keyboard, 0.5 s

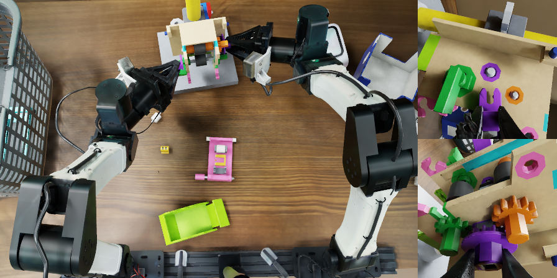R 50 721 448, -96 18 23, -8 -91 40, 23. L -80 713 385, 58 17 79, -5 -97 24, 11. Camera 903, 0 96 29, 100 0 0

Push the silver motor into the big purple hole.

R> a2 f2 s1 i6 j1 x23 L> x11
